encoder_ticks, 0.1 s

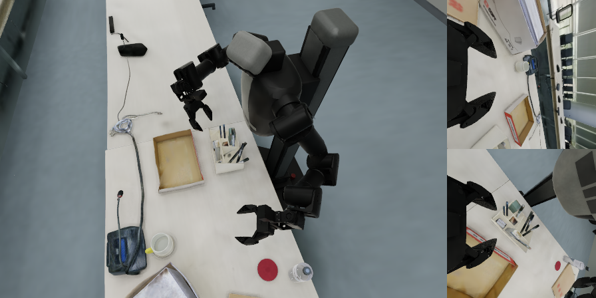R joints -25 -44 35 -125 8 16 101, 265 -93 184, -38 41 -83, 73 68 0, 80. L joints 32 7 60 -139 0 45 -76, 271 451 215, 77 -29 -57, -36 -93 0, 92. Camera 379 680 1208, -13 -51 -85, -97 26 0
1760,1546,2451,629,2134,2230,3198,80,2408,2126,2733,463,2047,2556,1180,92

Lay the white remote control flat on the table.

1574,1631,2645,761,2069,2105,3228,73,2408,2126,2733,463,2047,2556,1180,92
